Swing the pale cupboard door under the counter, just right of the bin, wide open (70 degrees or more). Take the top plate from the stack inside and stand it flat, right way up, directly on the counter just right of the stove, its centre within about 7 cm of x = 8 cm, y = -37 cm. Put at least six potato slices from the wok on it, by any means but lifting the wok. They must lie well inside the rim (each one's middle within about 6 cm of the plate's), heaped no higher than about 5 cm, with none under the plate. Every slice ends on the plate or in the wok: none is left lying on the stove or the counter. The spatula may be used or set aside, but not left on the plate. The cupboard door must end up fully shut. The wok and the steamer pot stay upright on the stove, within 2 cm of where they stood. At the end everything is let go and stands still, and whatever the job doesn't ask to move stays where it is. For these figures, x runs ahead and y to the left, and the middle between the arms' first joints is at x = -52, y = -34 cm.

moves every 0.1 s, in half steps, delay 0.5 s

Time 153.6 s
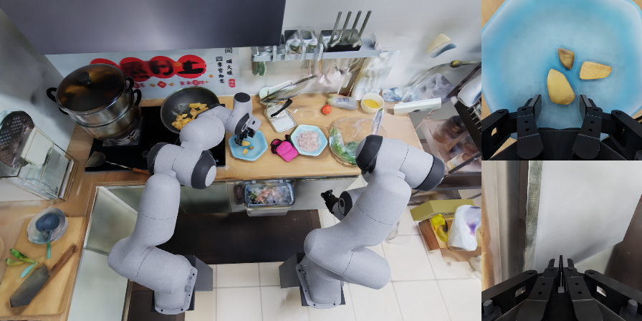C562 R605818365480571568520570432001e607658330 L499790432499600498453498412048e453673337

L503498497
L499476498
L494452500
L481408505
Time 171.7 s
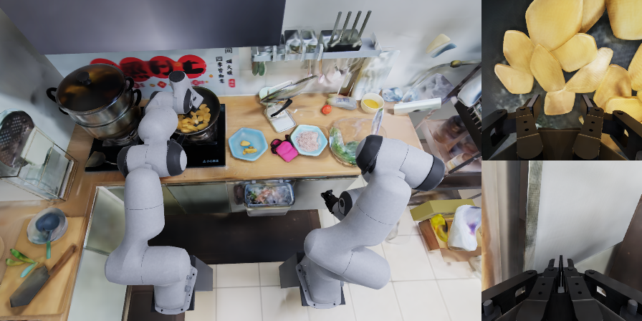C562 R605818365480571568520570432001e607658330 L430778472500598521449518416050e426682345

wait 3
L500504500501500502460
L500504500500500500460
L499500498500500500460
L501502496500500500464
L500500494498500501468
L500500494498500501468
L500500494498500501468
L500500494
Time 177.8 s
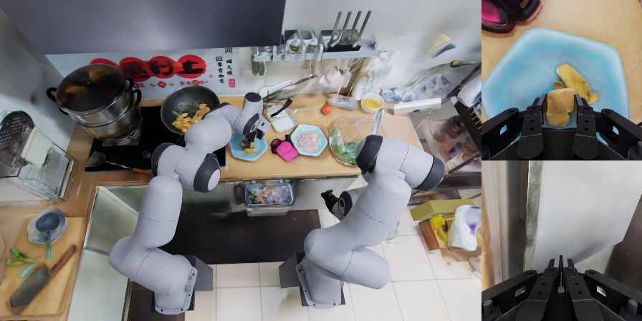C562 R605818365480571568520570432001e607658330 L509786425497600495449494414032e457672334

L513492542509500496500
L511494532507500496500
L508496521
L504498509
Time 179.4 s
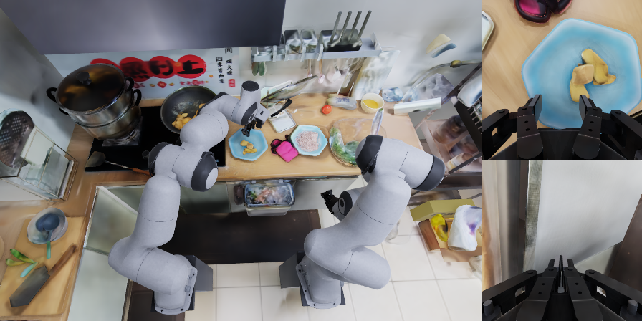C562 R605818365480571568520570432001e607658330 L507771437501600503452503412047e454670334

L347454518504436499500
L350488519505432497492
L351512525507428496492
L353532533511426495489
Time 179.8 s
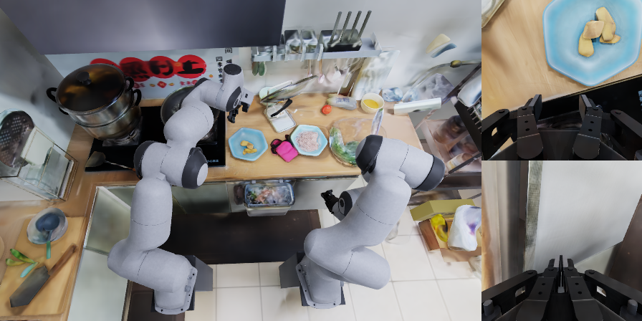C562 R605818365480571568520570432001e607658330 L482754449497599510477509403047e446663332

L354546543514424496494
L367550544514428496492
L378546547512434497500
L407534541511448495500
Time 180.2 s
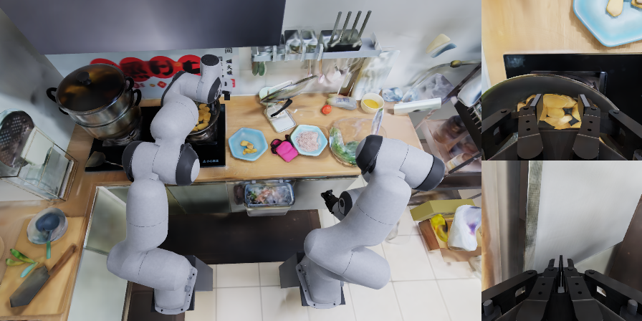C562 R605818365480571568520570432001e607658330 L460749455492599513505513401041e441661333

L432524539509458496500
L465510526507472496500
L490502515505484495500
L504496507503492495500
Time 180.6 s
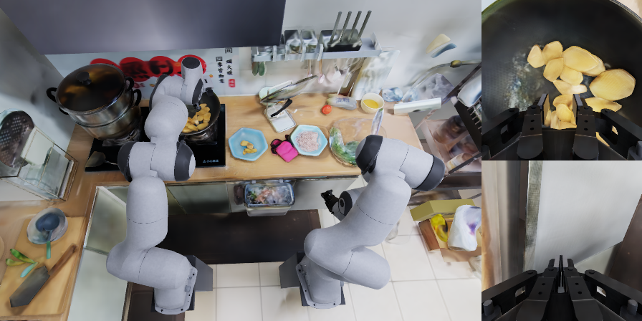C562 R605818365480571568520570432001e607658330 L436755462486598515540520411030e437665336

L507494502501494496500
L506494500501496496500
L506494498499496496500
L503496497
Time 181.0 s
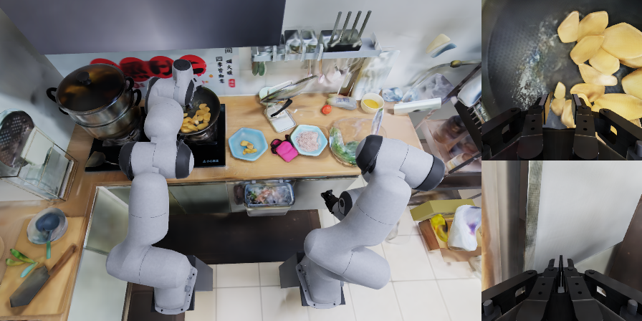C562 R605818365480571568520570432001e607658330 L424760466482597516557524421029e434670340

L501498496
L501500496
L501500496
L501500496
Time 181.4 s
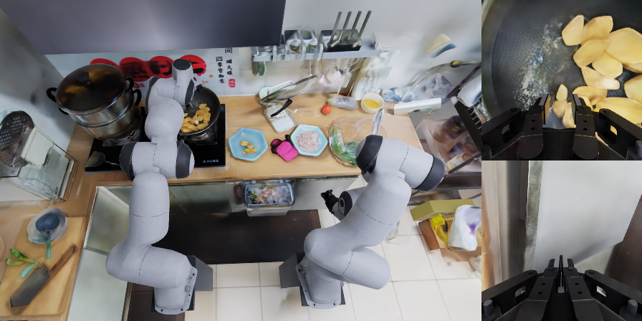C562 R605818365480571568520570432001e607658330 L424760467483597517558524422029e435671340

hold
hold
hold
hold
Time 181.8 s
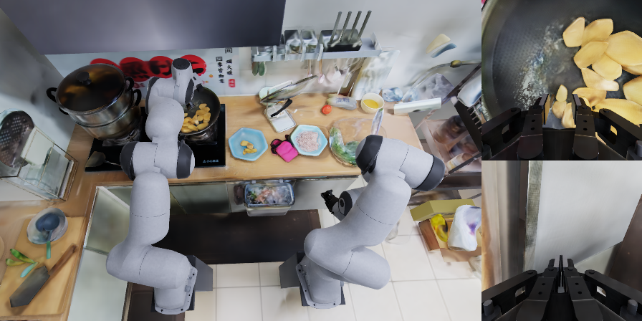C562 R605818365480571568520570432001e607658330 L425759467484597517560523423029e435671340

L497520505502496499500
L494540510504492499500
L492564517503488497500
L490580523508486498500
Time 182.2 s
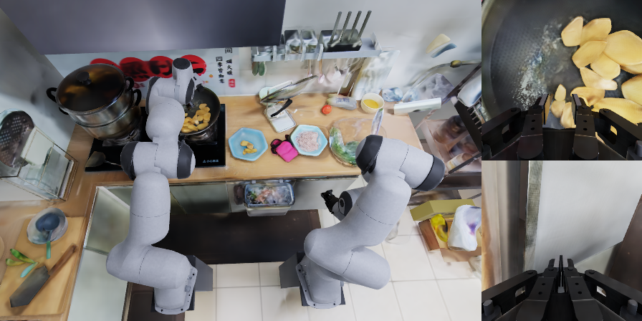C562 R605818365480571568520570432001e607658330 L425759467483597516560523423029e435671340

L490572525508490498500
L490560525508494498500
L492538523506496498500
L493520520506496498500
L492512519506496498500
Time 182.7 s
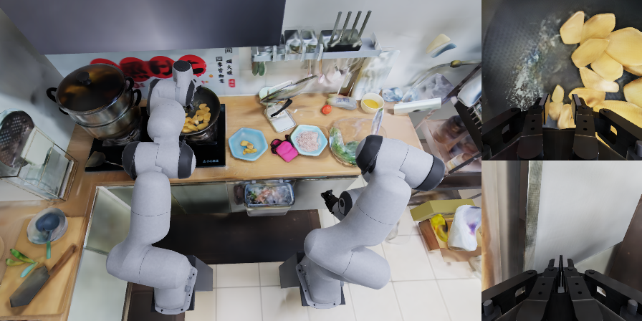C562 R605818365480571568520570432001e607658330 L424765467483597515562522425029e435674341

L494510516506498498500
L493514514506498498500
L493516514505498497500
L493512514505498497500
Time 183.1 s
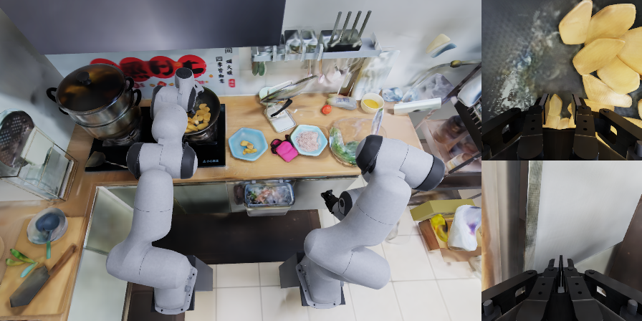C562 R605818365480571568520570432001e607658330 L423774468483597515564522426029e435680344

L493510512505498497500
L495510512506498498500
L494510510
L494510510
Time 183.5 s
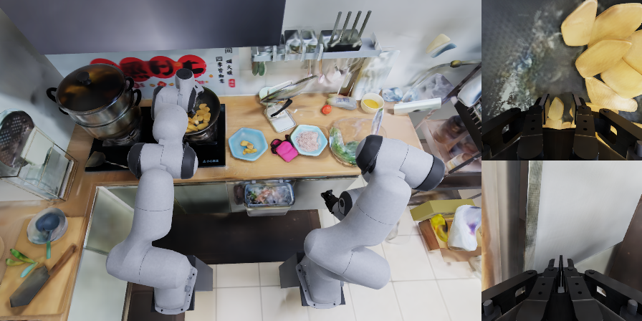C562 R605818365480571568520570432001e607658330 L423776469483597515564523427029e435682345

L494510510
L496510509
L498510507
L499510502
L500508500
